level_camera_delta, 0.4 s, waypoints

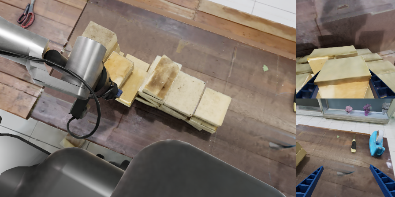R 500 638 -16, 9 57 82, 99 0 -11, 101. L -143 728 227, -2 99 14, -86 -9 50, 79. Camera 885, 0 97 25, 100 0 0

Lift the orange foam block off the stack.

L506405514503500498483
